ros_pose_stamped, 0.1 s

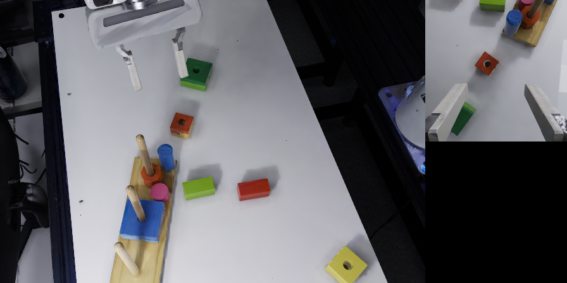R 549 -159 137, -5 34 -94, 100 10 -2, 77. Camera 575 371 815, -12 -47 -87, -97 24 0
pose: {position: {x: 0.5491, y: -0.1594, z: 0.1374}, orientation: {x: -0.663, y: -0.728, z: -0.109, w: 0.135}}
gripper: {position: 0.0768}

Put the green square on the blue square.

pose: {position: {x: 0.5151, y: -0.1803, z: 0.1334}, orientation: {x: -0.733, y: -0.656, z: -0.136, w: 0.122}}
gripper: {position: 0.0784}
